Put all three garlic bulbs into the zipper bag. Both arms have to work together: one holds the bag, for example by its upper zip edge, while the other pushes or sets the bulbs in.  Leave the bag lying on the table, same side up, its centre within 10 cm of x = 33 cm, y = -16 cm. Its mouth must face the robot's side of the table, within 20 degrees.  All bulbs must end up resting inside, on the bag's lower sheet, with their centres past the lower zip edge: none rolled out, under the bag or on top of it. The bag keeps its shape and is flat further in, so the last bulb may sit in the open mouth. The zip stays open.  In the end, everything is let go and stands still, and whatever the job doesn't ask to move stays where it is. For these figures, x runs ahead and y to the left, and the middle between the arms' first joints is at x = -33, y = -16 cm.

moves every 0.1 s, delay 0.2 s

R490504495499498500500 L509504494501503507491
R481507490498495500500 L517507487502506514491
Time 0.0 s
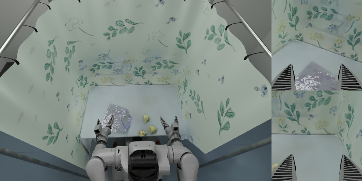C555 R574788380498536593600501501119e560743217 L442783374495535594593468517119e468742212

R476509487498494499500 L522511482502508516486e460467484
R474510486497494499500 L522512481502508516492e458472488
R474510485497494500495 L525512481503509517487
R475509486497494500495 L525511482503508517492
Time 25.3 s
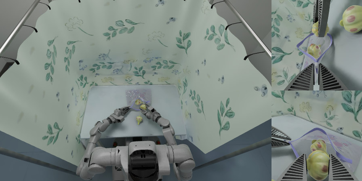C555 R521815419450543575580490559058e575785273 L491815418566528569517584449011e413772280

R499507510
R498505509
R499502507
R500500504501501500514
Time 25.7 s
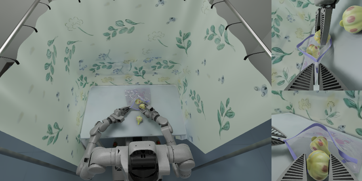C555 R518821424449543574580491560058e573785277 L491815418567528569517584449011e413772280

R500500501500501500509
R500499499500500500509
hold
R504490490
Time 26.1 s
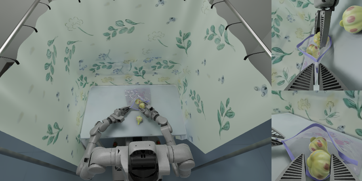C555 R518821426449543575580490559066e573786278 L491815418567528569517584449011e413772280

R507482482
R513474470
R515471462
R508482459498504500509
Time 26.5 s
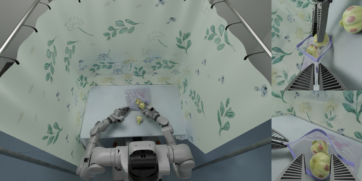C555 R519815421449542575579490560066e574785274 L491815418567528569517584449011e413772280

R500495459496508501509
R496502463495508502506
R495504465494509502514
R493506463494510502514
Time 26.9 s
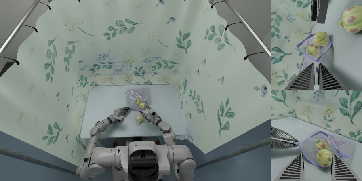C555 R522807407454544577583491555074e574781260 L491815418567528569517584449011e413772280

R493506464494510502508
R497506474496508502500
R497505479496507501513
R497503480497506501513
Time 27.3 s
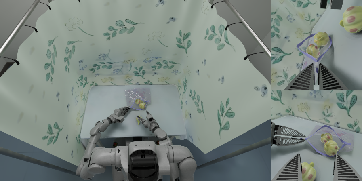C555 R519808394462548579589496545087e568775247 L491815418567528569517584449011e413772280

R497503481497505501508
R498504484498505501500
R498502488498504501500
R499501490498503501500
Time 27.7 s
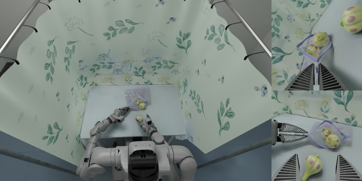C555 R518809387468551580592499538099e564769239 L491815418567528569517584449011e413772280

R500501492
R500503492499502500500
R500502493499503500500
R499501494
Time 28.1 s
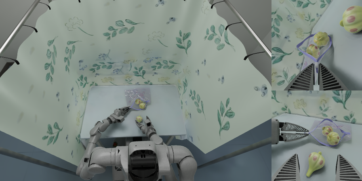C555 R517809384470552580594500535099e562766235 L491815418567528569517584449011e413772280

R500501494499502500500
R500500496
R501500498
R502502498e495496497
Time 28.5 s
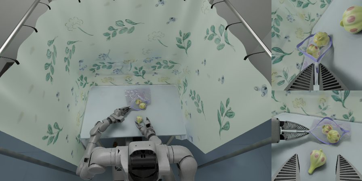C555 R517810382472553580594500533099e561764233 L491815418567528569517584449011e413772280

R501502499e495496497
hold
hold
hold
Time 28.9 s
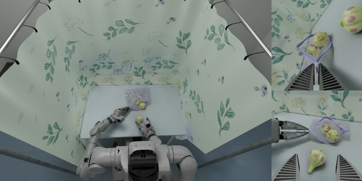C555 R517810381473553580595500532099e560763232 L491815418567528569517584449011e413772280

hold
R497511509
R494522518
R495526525
R495524526
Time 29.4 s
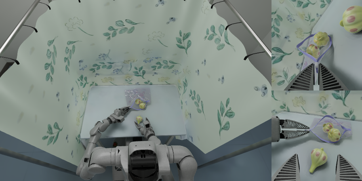C555 R515813382472554580595501532099e559764234 L491815418567528569517584449011e413772280

R496520523
R498517519
R501509512501501500460
R503502507501501500460
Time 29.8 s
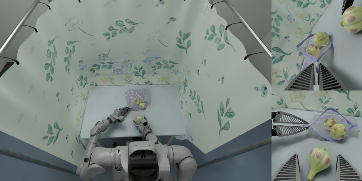C555 R512823390472554580595501533099e556769240 L491815418567528569517584449011e413772280

R504499504501501500460
R504499504500501500481
R504499503500501500485
R504500502500500499485
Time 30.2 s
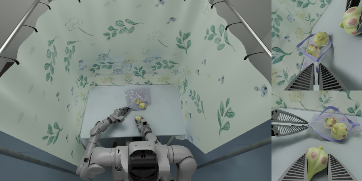C555 R511825392472553580595501532052e555770242 L491815418567528569517584449011e413772280

R503500501500500499485
R502482503
R503464504
R501454512502499501490
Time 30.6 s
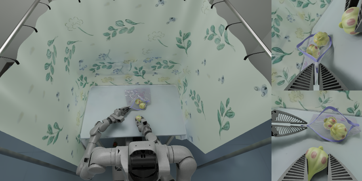C555 R512824392472553580595501532052e555770242 L491815418567528569517584449011e413772280

R504457518503498501490
R502474513
R500489505
hold
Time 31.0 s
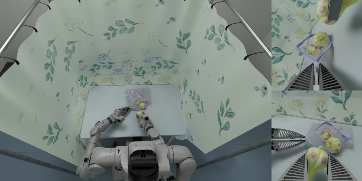C555 R514809397472551581594501533052e554774248 L491815418567528569517584449011e413772280

hold
hold
hold
R498500500
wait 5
R503499510501493499490
R506497521503486497490
R511494528504484495490
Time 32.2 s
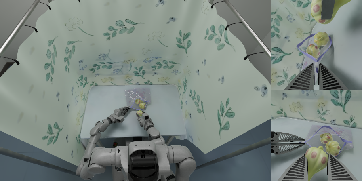C555 R514807398469551580594501535052e556776252 L491815418567528569517584449011e413772280

R508493528504484495490
R506494531504485495490
R503495534504486495490
R495499536503490496490
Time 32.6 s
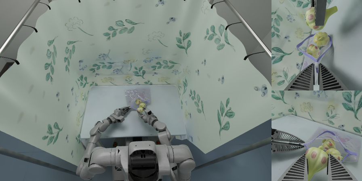C555 R515807407455550574584495555052e568783268 L491815418567528569517584449011e413772280

R489504536502494497490
R485505528501496498490
R487514522
R489524518
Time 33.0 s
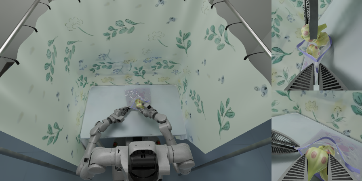C555 R512809419449551569576490564052e574786284 L491815418567528569517584449011e413772280

R492520512
R494511507
R495507506
R497507505
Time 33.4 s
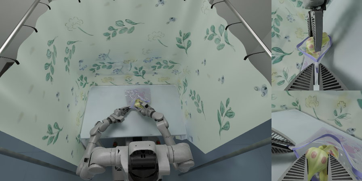C555 R509817424448552568575489565052e572786288 L491815418567528569517584449011e413772280

R498506503
R500505501500500500514
R501504500499500500510
R502502500499500500508
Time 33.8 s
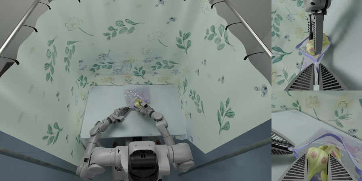C555 R507818426447550569575488566052e571786288 L491816418566529569517584449011e413772280

R504501500
R506493496 L501500499500500500514
R508485493 L501500499500500500514
R510475490 L501501498500500500537
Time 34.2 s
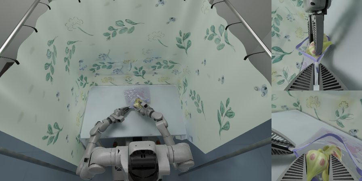C555 R506818426447550568574489566059e571786289 L491816418566529569517584449011e413772280

R513470488 L500501498500500500527
R511479491 L500501499500500500515
R513480489501502504512 L496497488500496500500
R515476484502504508512 L492493476500492500500
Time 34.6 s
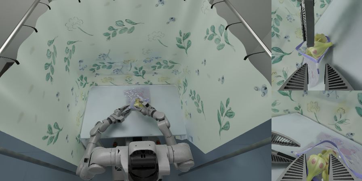C555 R509808421447551568574489566059e574786288 L491816417567529569517584449046e413772278

R510479484501503507507 L494497475499493500500
R510476481501503509515 L495487476499493500500
R516470478502505513515 L492473477500491500500
R510481483502503509509e486496472 L495475479499492500500
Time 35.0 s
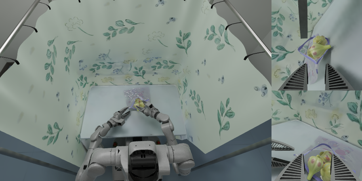C555 R514799417446545571577494563073e573786281 L489812410561528574521585451047e415771267

R502495492500501503500 L497485485498495500500
R502499499 L497490491499496500500
R502499500 L496492494499497500500
R502499501 L496494496
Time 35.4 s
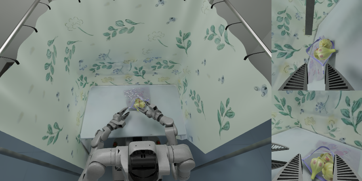C555 R517793412444539573579501561084e570785274 L488802404554528579525585453047e418769255

L497495497499498500500
L498496497
L498496497
L497497498500498500500
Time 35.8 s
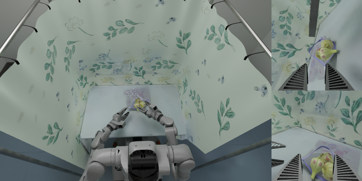C555 R517793412444539573580501561084e570785274 L488799402553528580526584453047e419768252

L497497498
L497497498
L498499500
L498501500
